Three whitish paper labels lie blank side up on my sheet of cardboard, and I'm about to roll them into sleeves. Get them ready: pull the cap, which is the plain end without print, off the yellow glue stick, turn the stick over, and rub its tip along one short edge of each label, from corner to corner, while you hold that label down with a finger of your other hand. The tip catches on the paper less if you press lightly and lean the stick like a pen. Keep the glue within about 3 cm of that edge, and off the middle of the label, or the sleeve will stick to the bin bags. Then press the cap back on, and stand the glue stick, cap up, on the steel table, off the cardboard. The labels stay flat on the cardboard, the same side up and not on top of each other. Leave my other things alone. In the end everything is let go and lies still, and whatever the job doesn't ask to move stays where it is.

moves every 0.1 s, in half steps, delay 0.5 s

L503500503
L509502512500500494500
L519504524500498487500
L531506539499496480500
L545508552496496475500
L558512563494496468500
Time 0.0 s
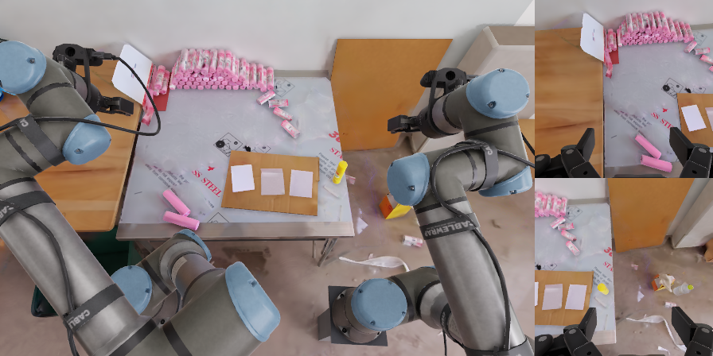C560 R589660377503588548600499494087 L405655387501586551600502495087

L572516573492494463500
L587522578489492460500
L602528582483490458500
L619534583478490454500
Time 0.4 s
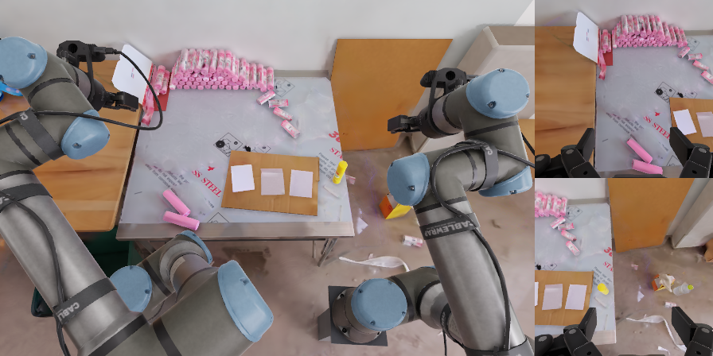C560 R589660377503588548600499494088 L409656391507586550600494496087

L636538581472490454500
L650546578468490454500
L667554569461490454500
L679562558456488456500
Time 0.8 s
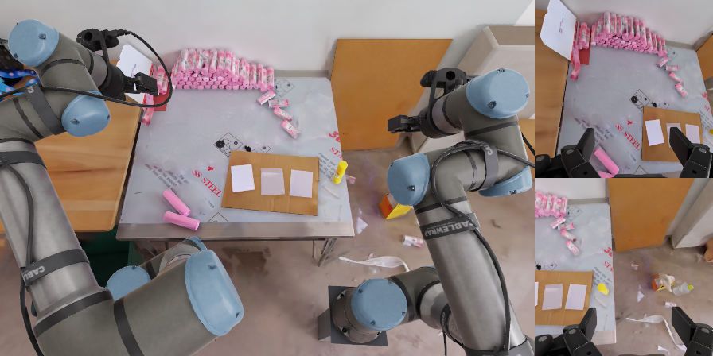C560 R589660377503588548600499494088 L422659404525585546596471501087

L692568546451490459500
L699574532446490466500
L706580517441490468500
L709584499437490473500
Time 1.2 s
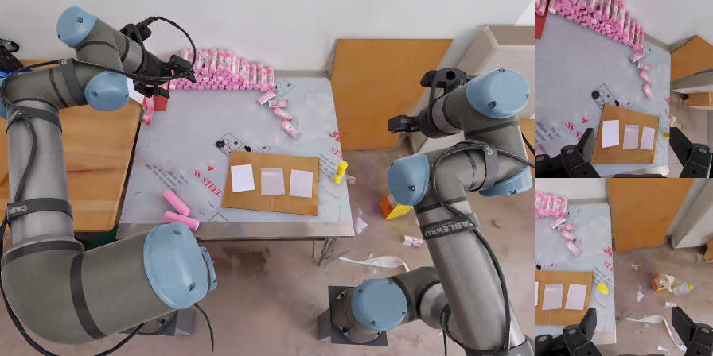C560 R589660377503588548600499494088 L447667419547582533583446514087

L709590482435492479500
L704592465435494485500
L699594451438494490500
L688594438438494495500
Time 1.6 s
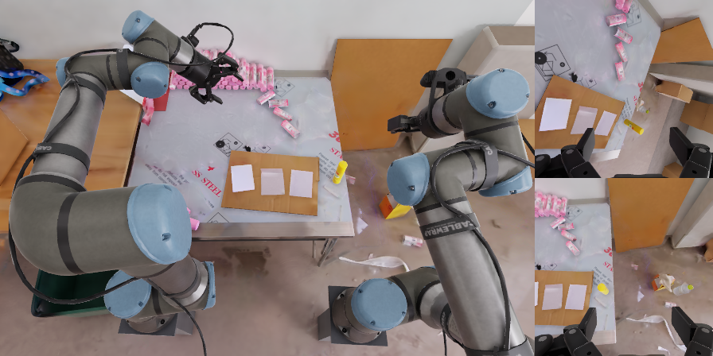C560 R589660377503588548600499494088 L481679426565575512567436538087

L675592429441496498500
L655586424444498501500
L639580423450498503500
L619572424456498505500
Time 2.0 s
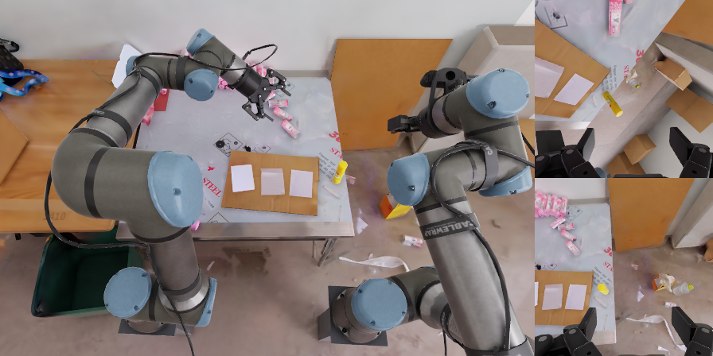C560 R589660377503588548600499494088 L518695423574566488557449565087

L599562432464500506500
L577552441470500506500
L557538455479500505500
L534524472486500503500
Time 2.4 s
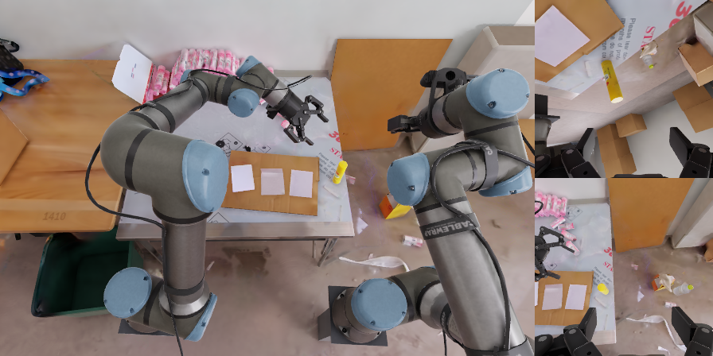C560 R589660377503588548600499494088 L549711410575557467554475580087

L517510489
L505504498
hold
hold
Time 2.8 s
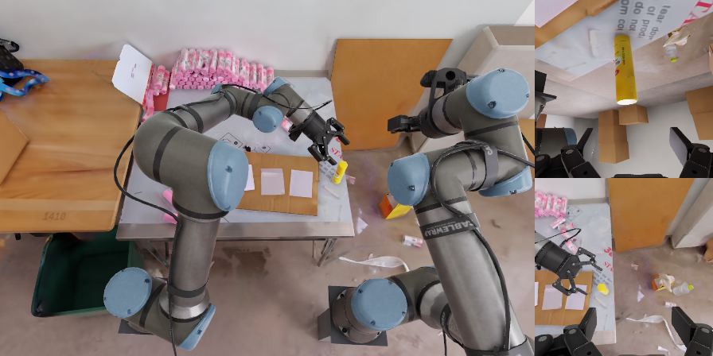C560 R589660377503588548600499494088 L566722398573551455554496584087

hold
L503508499500500500493
L503518499500500500493
L505528498500500500484
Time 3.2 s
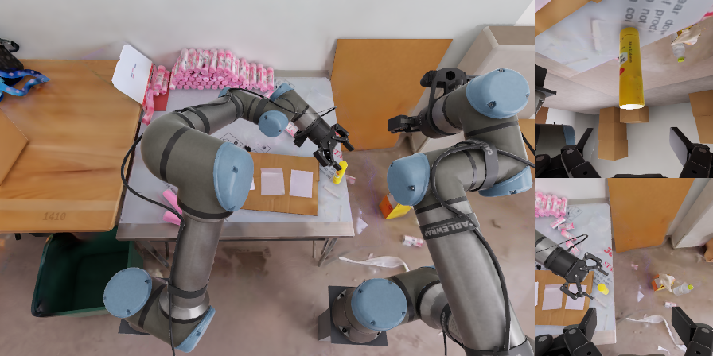C560 R589660377503588548600499494087 L569724396573550453555500584087

L506532496500500500491
L503522497499500502492
L503522497499500502491
L503526497500500500491
L505522498500500500491
L503524497500500500490
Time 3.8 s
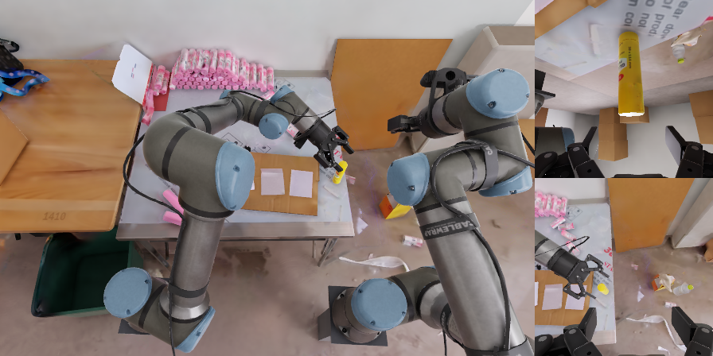C560 R589660377503588548600499494088 L569727396573550453555499584076

L503524497500500500490
L503522497500500500491
L503518497
L503516499
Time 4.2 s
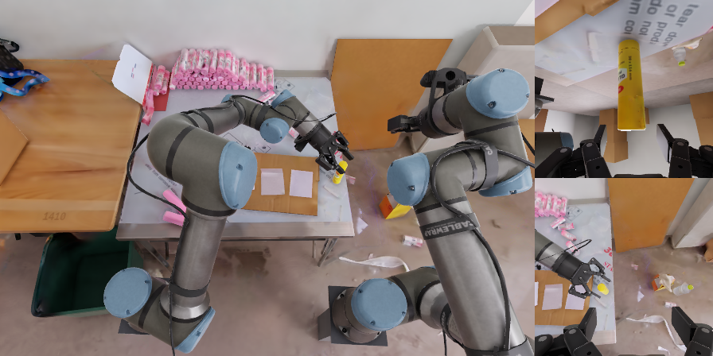C560 R589660377503588548600499494088 L570732395573550453555499584062

L503520499500500500495
L503518499500500500495
L501512498500500500495
L501506498
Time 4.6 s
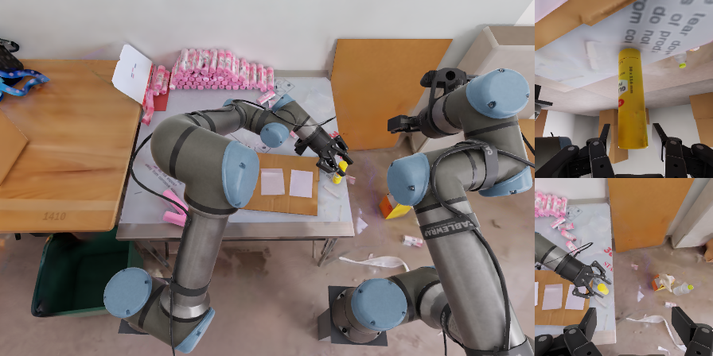C560 R589660377503588548600499494088 L571735395573550453555499584052

L501502498500500500460
L500500500500500500460
L500500500500500500460
L500500500500500500469
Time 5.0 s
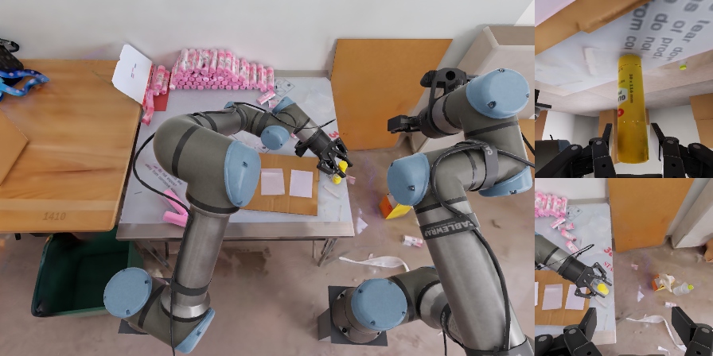C560 R589660377503588548600499494088 L571738395573550453555499584048

L500500500500500500471
L500500500500500500471
L500500500500500500471
hold
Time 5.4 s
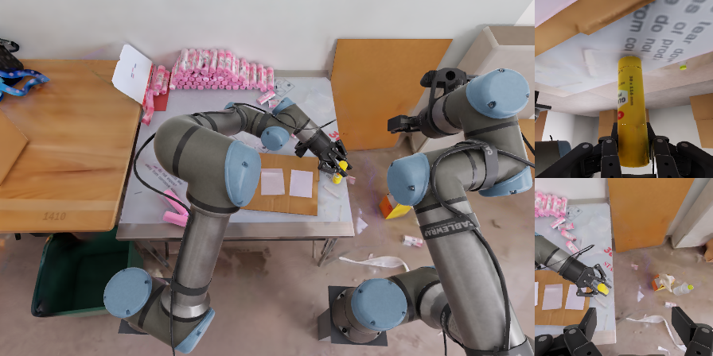C560 R589660377503588548600499494088 L571738394573550453555499584030

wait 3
L500488500
L500476500
L500466500
L500462500
L500466500
L499466502
L501466503
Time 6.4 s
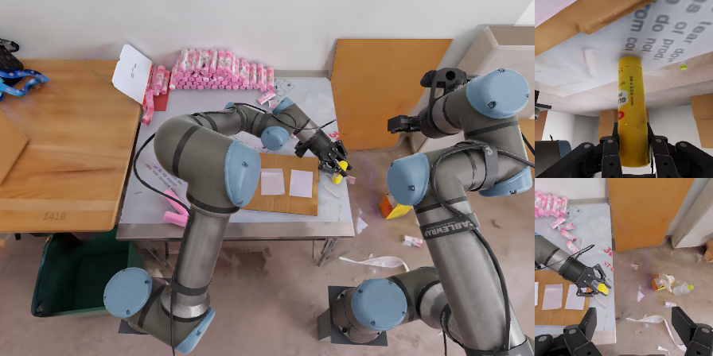C560 R589660377503588548600499494088 L571738394573550453555500584029

L501462503
L499466502
L500478500
L500490500
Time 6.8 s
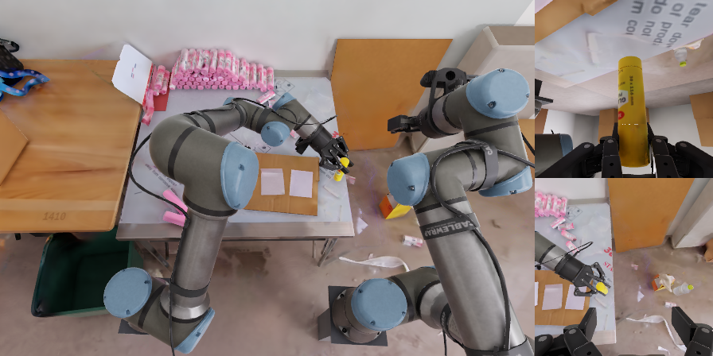C560 R589660377503588548600499494088 L571732394573550453555500584029

L501496503
L501496503
L499496502
hold
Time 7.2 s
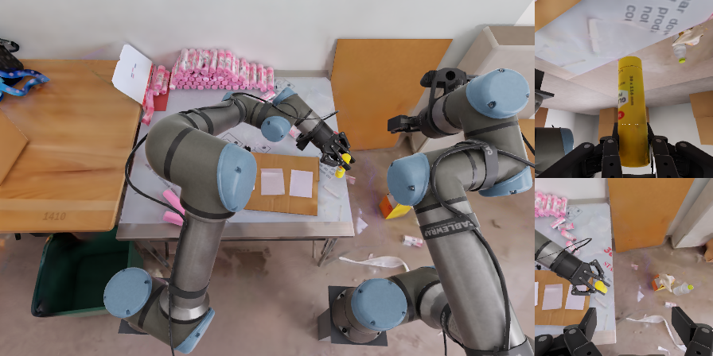C560 R589660377503588548600499494088 L571727394573550453555500584029

hold
hold
hold
L497502501497498503490
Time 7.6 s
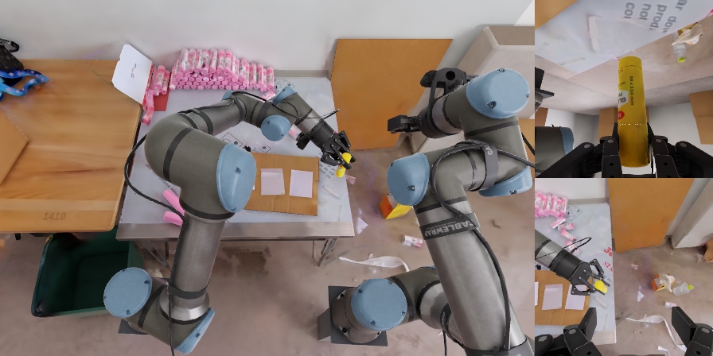C560 R589660377503588548600499494088 L571726394573550453555499584029

L491506501489494507490
L482510504478490513490
L472514507469484521490
L462518510458478527490
L454524509449474535490
L449524507441470538490
L443524505436468543490
L438522505432466546490
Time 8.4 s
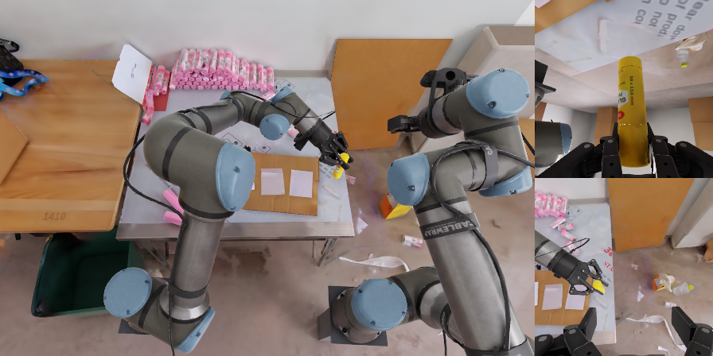C560 R589660377503588548600499494088 L569727395572550452551509586029

L435522502429466549490
L435518502427464550490
L434512500424464551490
L436508496427466550490
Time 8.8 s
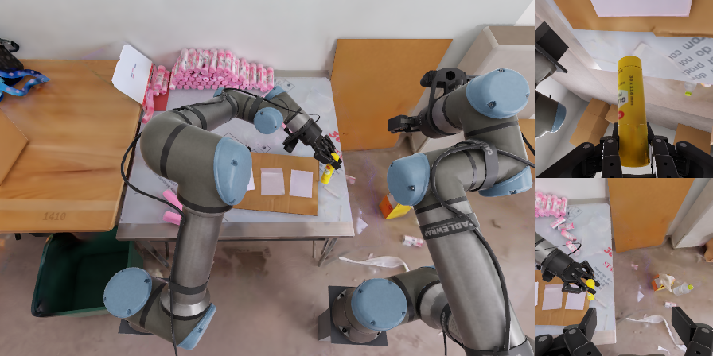C560 R589660377503588548600499494087 L561730396570549448531546584029

L439506493427470548490
L443502494432472546490
L449498494436474543490
L455496494443478539490
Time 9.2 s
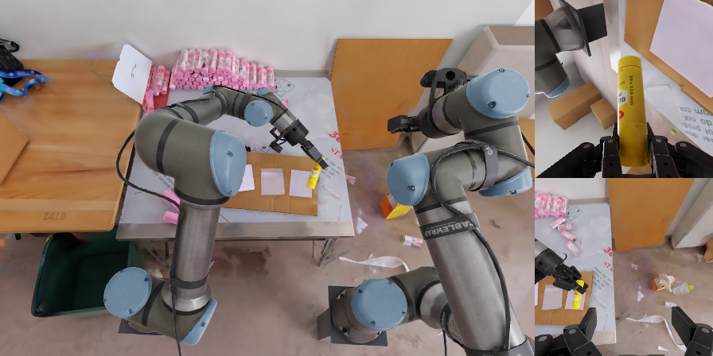C560 R589660377503588548600499494087 L551733396568546442500578562029

L462496495450482533490
L467496497458486527490
L475496497469488521490
L486498497481492512490
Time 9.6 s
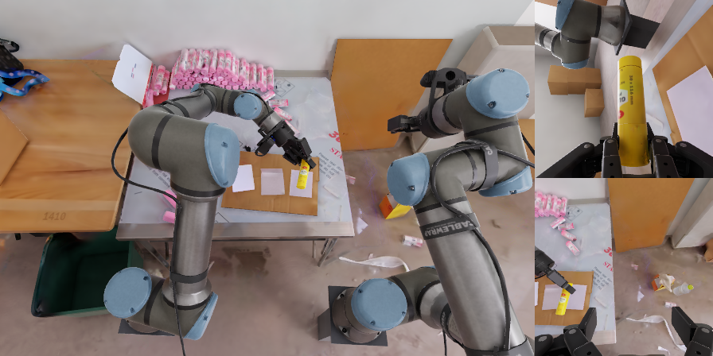C560 R589660377503588548600499494087 L538734395567538436461591513029

L494500498492496505490
hold
hold
hold
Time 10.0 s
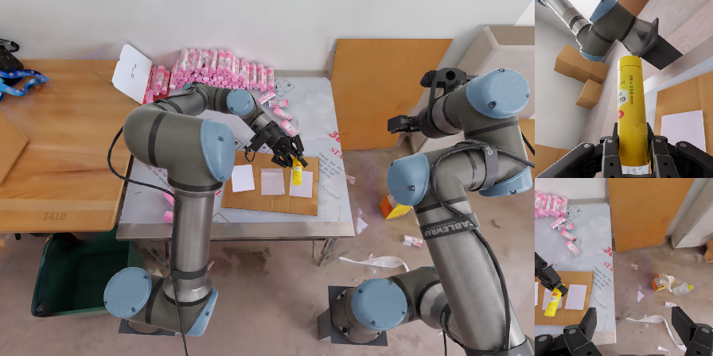C560 R589660377503588548600499494087 L531733394567531433444581481029

hold
R494506506
R475522521500502506500
R449548541502504513500
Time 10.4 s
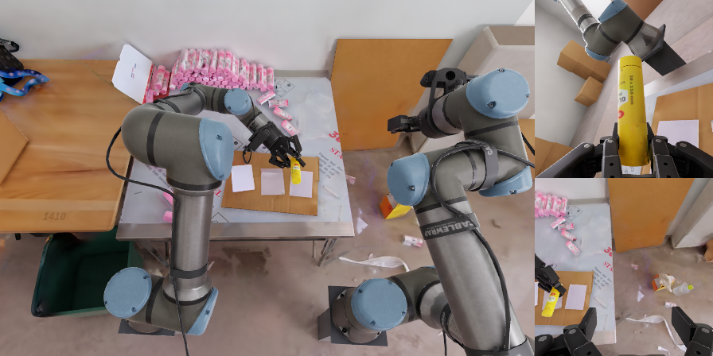C560 R589660377503588548600499494087 L530733394568530433441577475029

R420574556501506520500
R397596561500506523500
R379612558498506529500
R368626548497508533500
R361632533494508534500
R363632514492508533500
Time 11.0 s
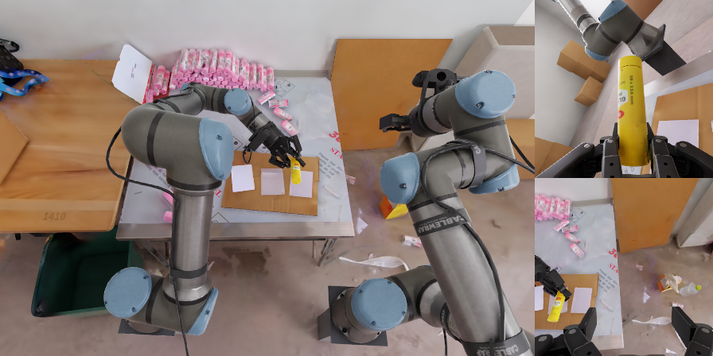C560 R583665381500588548600504493087 L530733394568530433441577475029

R370626495490506533500
R384616479489506530500
R400604470489506526500
R421586465488504521500
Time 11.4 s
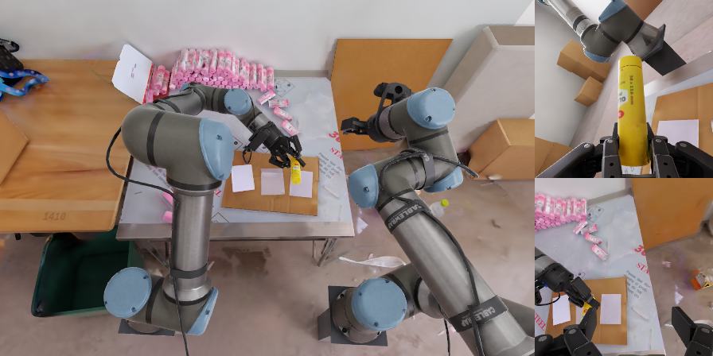C560 R561685391486587548597522488087 L530733394568530433441577475029

R443564469490504516500
R466538477494502511500
R484518490
R497506497
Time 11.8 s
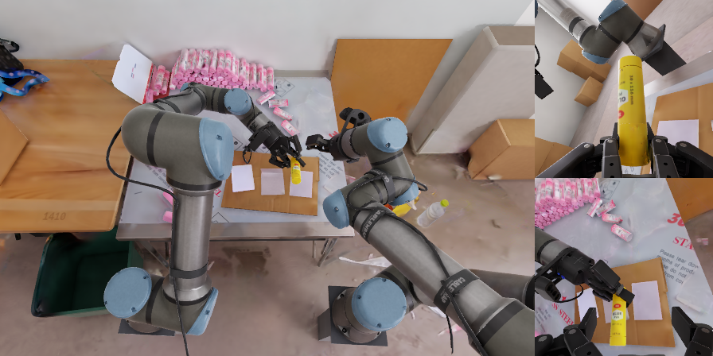C560 R539707390471585544590540482087 L530733394568530433441577475029

hold
hold
hold
R496508501500500500491
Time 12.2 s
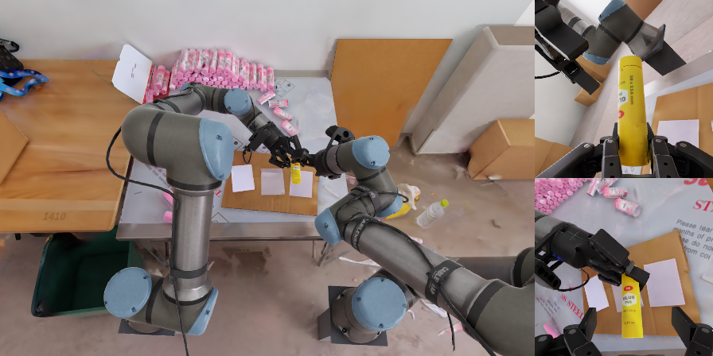C560 R529717386464584540586547478087 L530733394568530433441577475029

R492516504500500500491
R487526506498500499479
R487528506498500499487
R485530505500500500476
R485530505500500500487
R490520505500500500488
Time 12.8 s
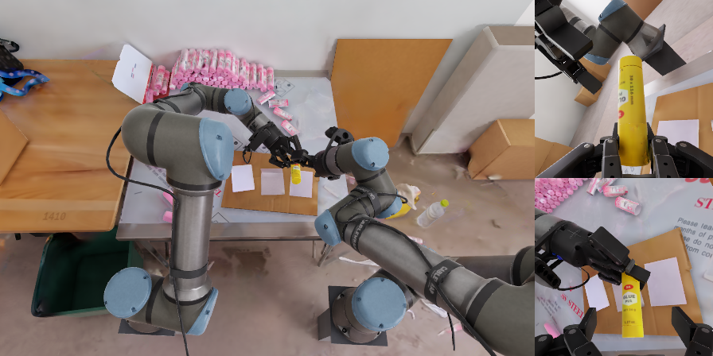C560 R529718385463584540585548478084 L530733394568530433441577475029

R490518503500500500492
R490516503500500500493
R490520503501500498492
R492516504
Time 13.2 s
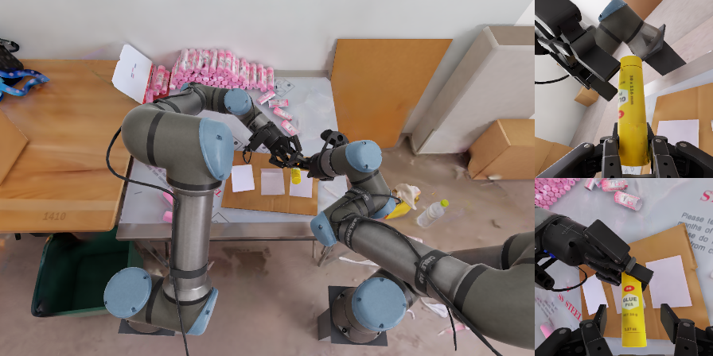C560 R526723386463584540585548478061 L530733394568530433441577475029

R495508502
R497506501
R500502500500500500460
R500500500500500500460
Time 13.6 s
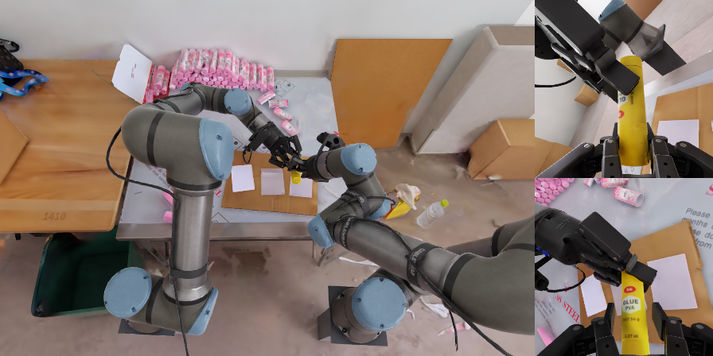C560 R524726387463584540585547478048 L530733394568530433441577475029

R500500500500500500460
R500500500500500500468
R500500500500500500471
R500500500500500500471
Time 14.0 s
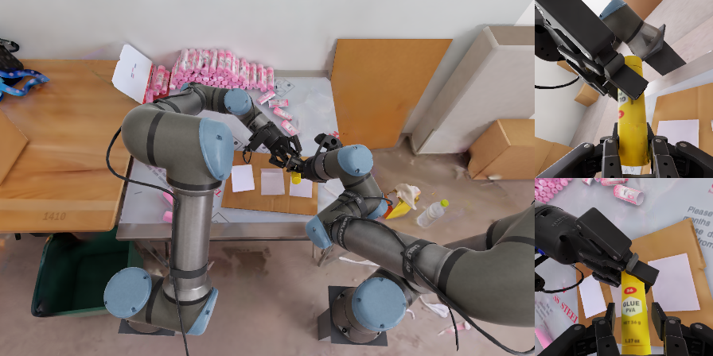C560 R523728387464584540586547478047 L530733394568530433441577475029

R500500500500500500471
hold
hold
hold
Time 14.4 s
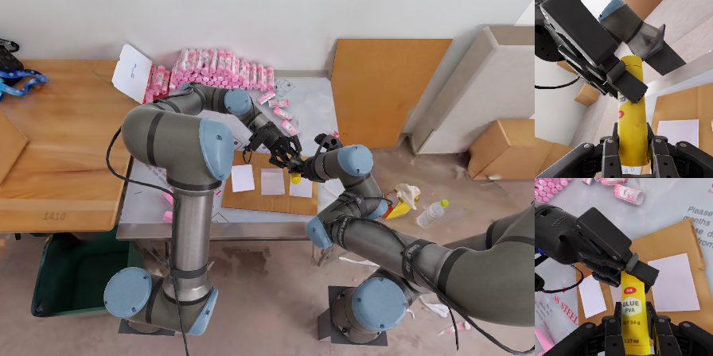C560 R524728387464584540586547478030 L530733394568530433441577475029

hold
L499500502
R501500498 L501502504
R499496491 L500504511
R499494485 L501506515
R498492476 L500508523
R499490474 L501510526
R501492473497504503490 L501512526499500504490
R504496478494510504490 L501512520497500508490
R509504486487522508490 L501516509496500516490
R513510494481530510490 L503518499494500521490
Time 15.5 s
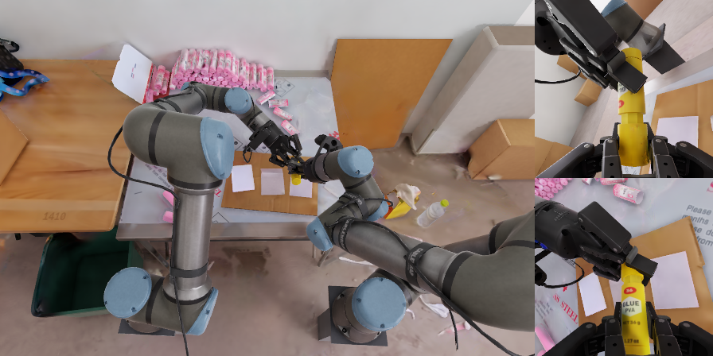C560 R524727386464584540586547478030 L530733396568530433441577475029

R517514500477538511490 L505520493492498527490
R516516502478538513490 L505516491492498529490
R516514502478538513490 L505516491492498529490
R517516500478538513490 L503516491492500529490
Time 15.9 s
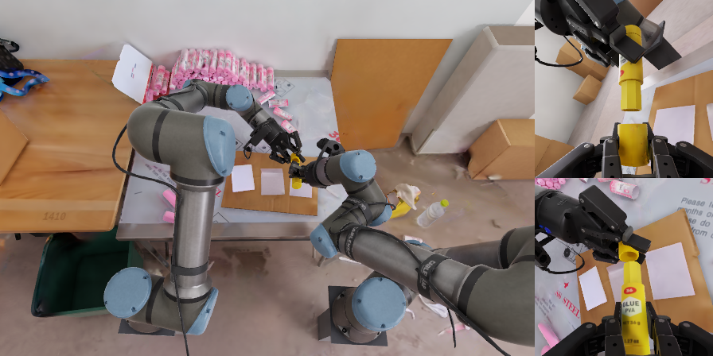C560 R524726381464584540584548474030 L531735400567531433439575474029

R517516500476538513490 L503516492492498529490
R517516500476540513490 L505518493492498529490
R516514502476540513490 L505520493492498529490
R516514502477540511490 L505520493492500529490
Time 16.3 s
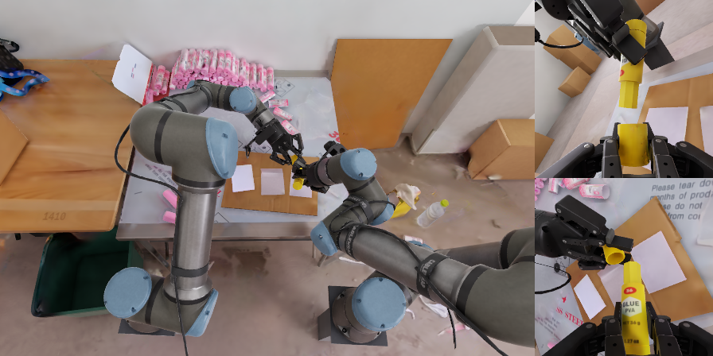C560 R527729381466587536572549450030 L531739399562538432428563470029

R516514502476538513490 L503520492492498529490
R517514500478538513490 L505520493492498529490
R517516500478538513490 L505518493492498529490
R516516502479538511490 L505518493492500529490
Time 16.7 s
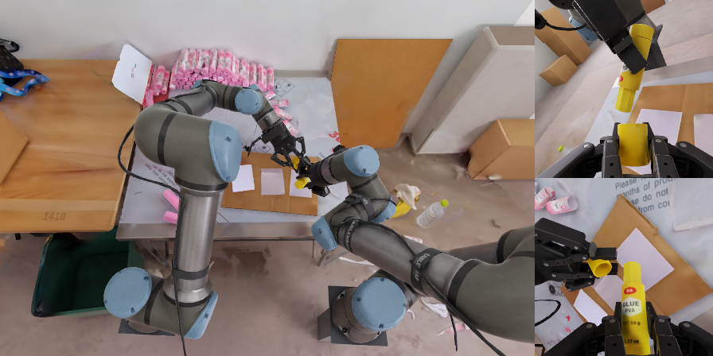C560 R530732381467589531553545428030 L532742398555545430419547466029

R516516502477538511490 L503518492492498527490
R515512501479536511490 L503518492492498527490
R511508500484526509490 L502514494495498519490
R508510501487522508490 L504512495496500518490
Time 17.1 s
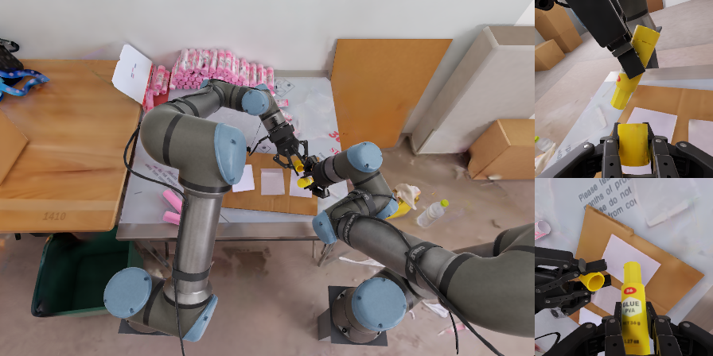C560 R533734381467591526530536412030 L533745397547551428412530463029

R508510501487522508490 L502512494495500515490
R508510501487524508490 L503514497494500517490
R504508501492516505490 L501512498496500511490
R499506502497508503490 L501512498500500506490
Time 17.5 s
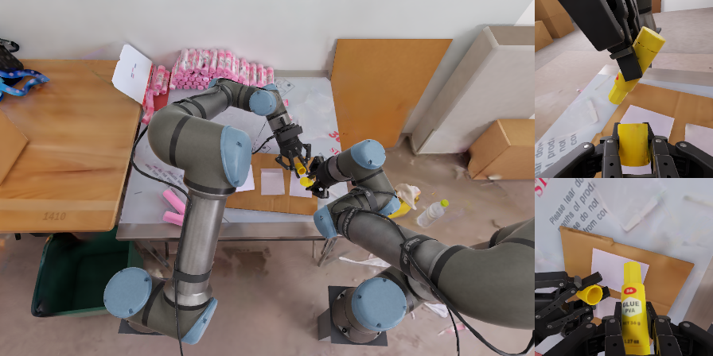C560 R536737381466592522507525404030 L534748396539554426409513461029

R499508502 L499512497
R500506500499502502490 L499512497
R500508500497502501490 L501510498499500502490
R500506500 L499510497
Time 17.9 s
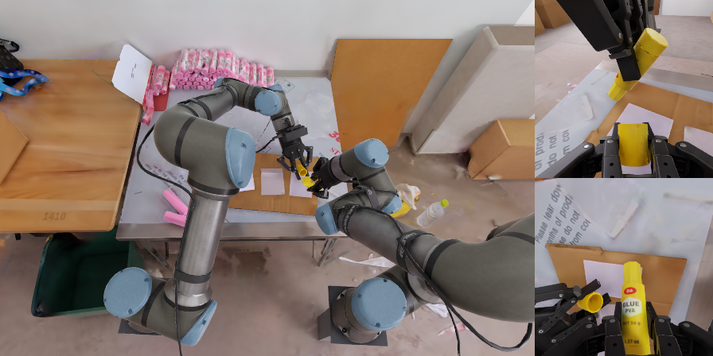C560 R537739381465592519493517402030 L534750395534556424408503461029

R500506500 L499508497
R497502501 L498506499
R497502501 L500508500
R497504501 L500508500
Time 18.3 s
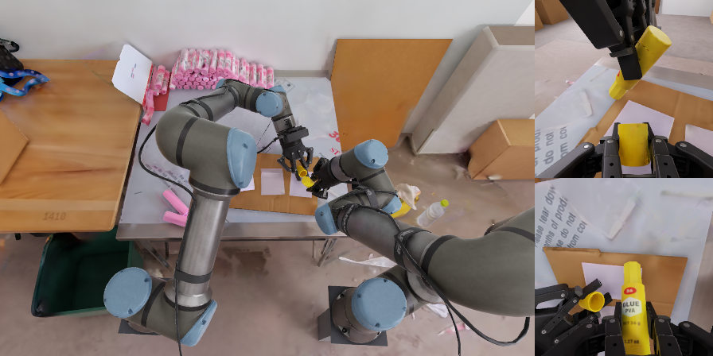C560 R537740381464591519490516402030 L534752395534556425408502460029

R497504501 L498508499
R498506499 L498506499
R498504499 L498508499
R500504500 L500508500
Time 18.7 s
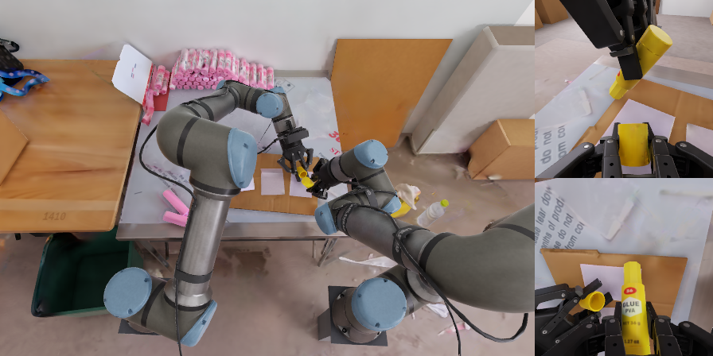C560 R537741381464592518489515402030 L534753395533556424408501460029

R499504502 L498508499
R497504501 L498506499
R498504499 L498506499
R498504499 L500508500
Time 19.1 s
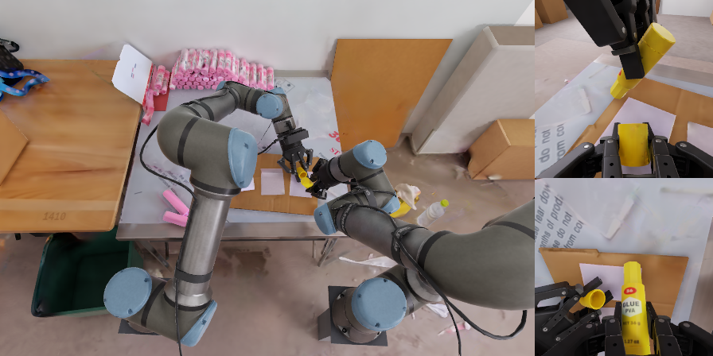C560 R536741381464592518489515402030 L534754395533556424408501460029

R500504500 L498506499
L498504499
hold
hold
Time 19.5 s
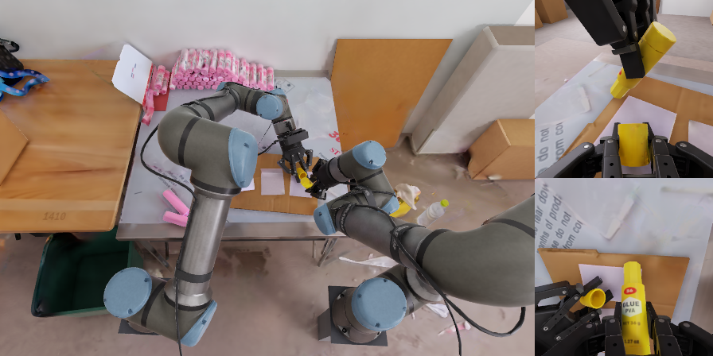C560 R536742381464592518489515402030 L534755395533556424408501460029

hold
hold
R498502499 L500502500
R496504501
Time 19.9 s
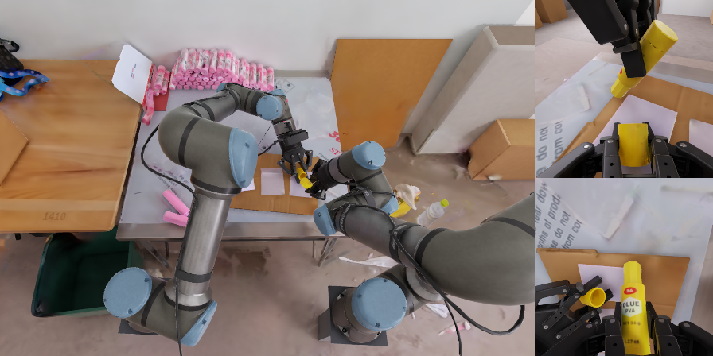C560 R536742381464592518489515402030 L534756395533556424408501460029

R494506500
R493508502 L500502500
R491508501501500503490
R489508500
R487506500
R485506501
R482504502
R480502501
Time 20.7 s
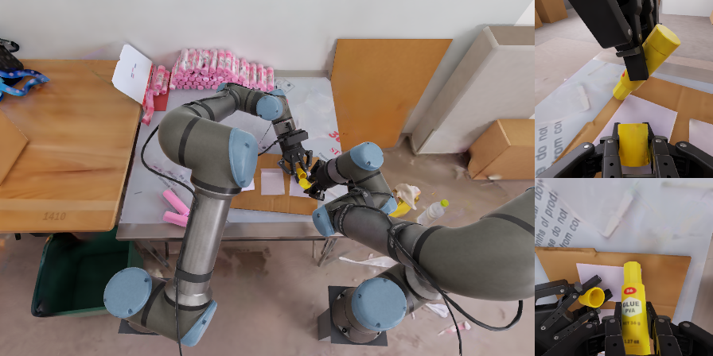C560 R535743382464591518489515402030 L534756395533556424408501460029

R480500503
R480500503
R477500504
R478500503
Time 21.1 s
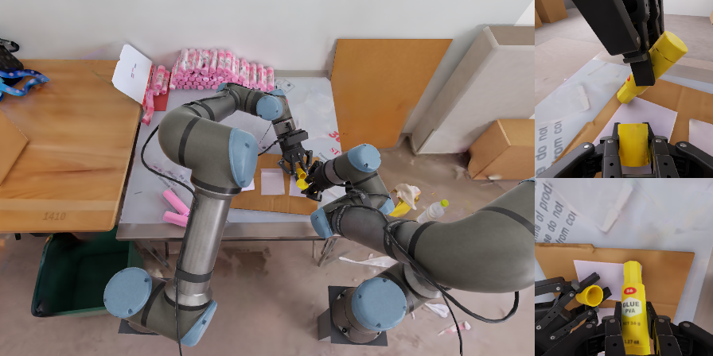C560 R533745382463591519489516402030 L534756395533556424408501460029

R477498504
R480498503
R477498504
R478500503
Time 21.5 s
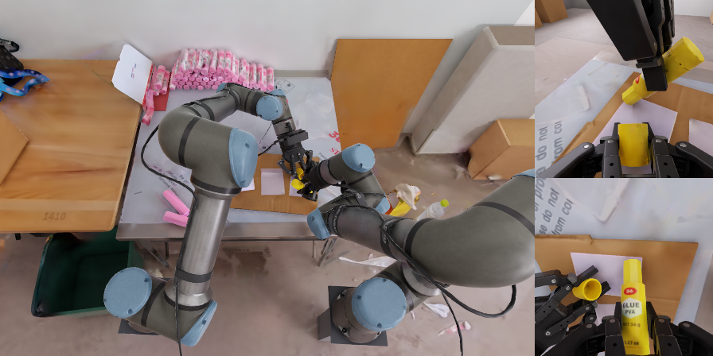C560 R530745382463591519489516402030 L534756395533556424408501460029

R477500504
R480500503
R477500504
R478500503
